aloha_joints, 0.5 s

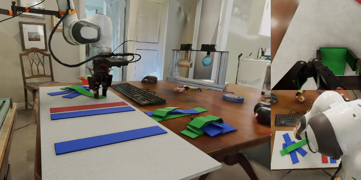R joints 36 18 -16 -144 14 161 -114, 439 140 32, 0 1 -100, -86 -52 0, 49. Camera 199 -654 249, 46 86 -22, 89 -46 5
[0.621, 0.322, -0.279, -2.507, 0.251, 2.804, -1.997, 0.56]

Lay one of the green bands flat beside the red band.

[0.723, 0.149, -0.367, -2.539, 0.090, 2.666, -1.817, 0.41]
